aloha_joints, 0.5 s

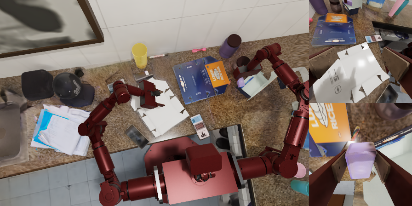R joints 23 61 -27 -48 113 87 13, 504 -458 123, -10 0 -100, 4 -100 0, 40. L joints -8 75 -26 -78 -113 77 27, 428 80 248, -17 -72 -67, -98 8 17, 74. Camera 164 163 1345, 22 -4 -98, -17 -99 0
[-0.146, 1.302, -0.446, -1.354, -1.970, 1.347, 0.480, 1.00, 0.402, 1.072, -0.468, -0.843, 1.976, 1.517, 0.224, 0.54]

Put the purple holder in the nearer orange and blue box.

[-0.143, 1.308, -0.442, -1.357, -1.969, 1.346, 0.481, 1.00, 0.381, 0.989, -0.487, -0.845, 1.927, 1.517, -0.075, 0.00]
